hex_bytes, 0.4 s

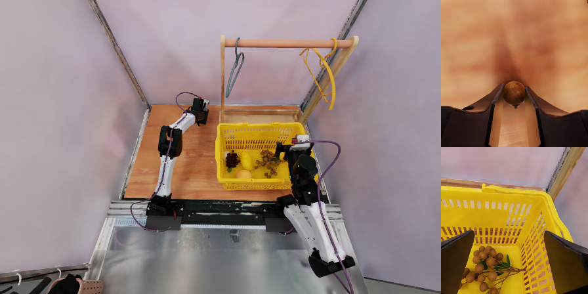R 302 664 413, 8 4 100, 99 -15 -7, 89. L -132 934 763, 18 75 63, 96 1 -29, 27. Camera 956, -1 86 51, 100 2 0

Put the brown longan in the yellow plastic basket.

89390380D7407DB81600085481B5AE7D781181ED10
